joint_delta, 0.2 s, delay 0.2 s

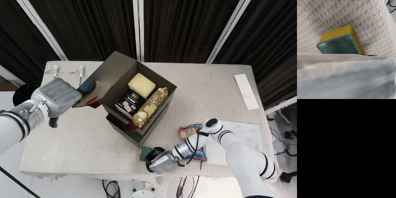R joints 67 -103 -10 -35 -156 83 -22, 272 -31 30, 35 29 -89, -82 56 -14, 60, tips -21 91 122, -33 139 138, -31 81 79, -47 80 71, -69 77 75. L joints -36 -42 -99 -118 -86 70 160, 365 236 354, -22 12 -97, 85 -46 -25, 86, tips 11 77 134, 24 149 145, 27 77 83, 41 81 70, 58 76 64. Camera 210 1 861, 37 -2 -93, 1 -100 2

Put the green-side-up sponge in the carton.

R502531500453500483489468t500500500 L500500500500500500500497t500500500i500501500
